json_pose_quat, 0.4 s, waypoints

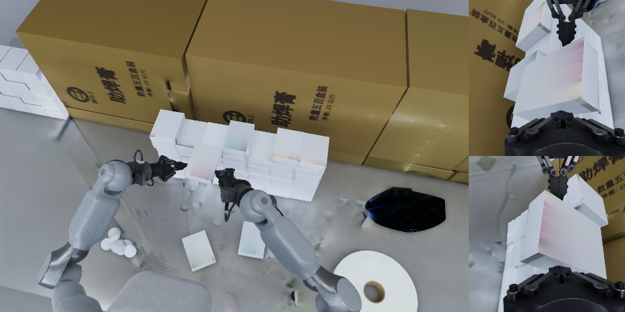R 609 47 347, 57 59 -57, 69 3 72, 2. L 614 157 348, 60 -61 -52, -69 -6 -72, 2. Camera 7 -169 1511, 50 12 -86, 22 -98 -1
{"right": {"position": [0.609, 0.047, 0.347], "rotation": [0.064, 0.526, 0.715, 0.457], "gripper": 0.002}, "left": {"position": [0.614, 0.157, 0.348], "rotation": [0.049, -0.541, 0.682, -0.489], "gripper": 0.002}}

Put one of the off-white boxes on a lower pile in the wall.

{"right": {"position": [0.650, 0.067, 0.389], "rotation": [0.066, 0.500, 0.720, 0.477], "gripper": 0.003}, "left": {"position": [0.654, 0.136, 0.388], "rotation": [0.051, -0.514, 0.685, -0.513]}}
